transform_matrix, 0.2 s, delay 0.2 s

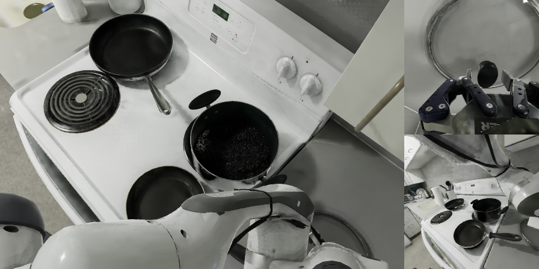R 479 -501 59, 37 -21 -91, 49 87 0, 59. Camera 260 -288 825, 40 23 -89, 49 -87 0
matrix: -0.787 0.495 0.368 0.479 0.450 0.869 -0.207 -0.501 -0.422 0.003 -0.907 0.059; gripper: 0.059

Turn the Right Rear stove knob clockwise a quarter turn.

matrix: -0.777 0.467 0.422 0.491 0.414 0.884 -0.216 -0.483 -0.474 0.007 -0.881 0.129; gripper: 0.056
